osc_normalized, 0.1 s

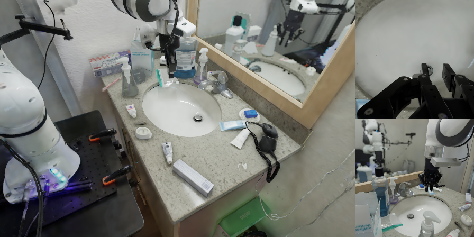R 491 92 162, 2 1 -100, 32 95 2, 26. Camera 164 -511 570, 38 61 -69, 87 -50 3

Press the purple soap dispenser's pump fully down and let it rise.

[0.131, 0.050, 0.066, 0.007, 0.004, -0.001, 0.66]
